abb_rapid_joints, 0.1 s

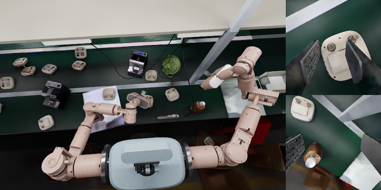R joints -10 50 64 -105 79 139 10, 417 -407 291, 26 1 -96, 60 -78 16, 82. L joints 21 102 -8 -97 -41 95 -70, 421 -22 77, 44 -25 -86, -50 -86 0, 37. Camera 61 9 1125, 34 -2 -94, -7 -100 0
T_ROB_R: MoveAbsJ [-9.8,50.0,63.9,-105.0,78.7,138.6,10.3], vmax, fine, tool0;
T_ROB_R: g_MoveTo 81.9;
T_ROB_L: MoveAbsJ [21.4,101.7,-8.0,-97.1,-41.0,94.7,-69.6], vmax, fine, tool0;
T_ROB_L: g_MoveTo 37.4;

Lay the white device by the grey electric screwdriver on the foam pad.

T_ROB_L: MoveAbsJ [23.0,101.4,-6.0,-94.2,-39.0,91.2,-68.8], vmax, fine, tool0;
T_ROB_L: g_MoveTo 34.0;
